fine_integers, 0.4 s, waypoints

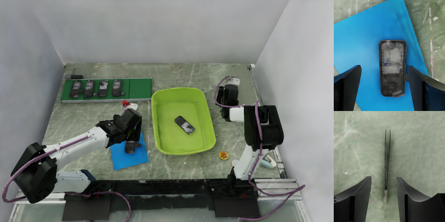R 454 -327 47, 85 -20 -49, -21 -98 3, 35. L 239 153 79, 62 -3 -79, -12 -99 -5, 67. Camera -184 8 942, 53 -3 -85, -2 -100 2
45405,-32750,4671,25949,-2488,15036,3531,23850,15338,7921,-29509,2027,-10209,6739

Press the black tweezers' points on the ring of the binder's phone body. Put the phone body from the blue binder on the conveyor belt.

46443,-33635,4826,25573,-3166,15496,3442,23307,15177,6941,-29471,1697,-10396,6778
